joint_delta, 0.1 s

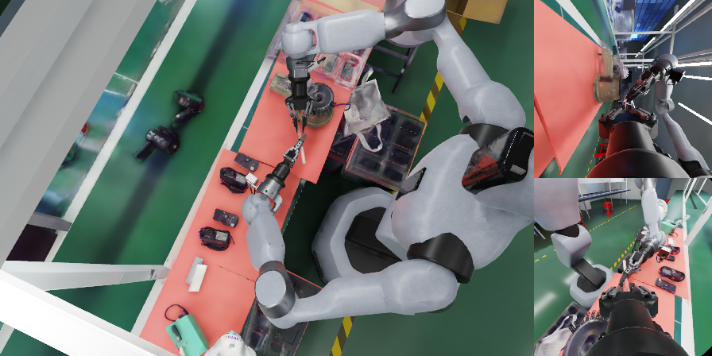R joints 17 47 -65 70 40 13 -85, 439 -111 139, -38 62 -69, 85 52 0, 17. L joints -2 -56 79 -72 -130 35 48, 418 -104 129, -9 -100 0, 0 -1 100, 5. Camera 325 340 1365, 11 -20 -97, -89 -46 0

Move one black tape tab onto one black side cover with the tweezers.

R529474507532510468483501 L500500500500500500500495
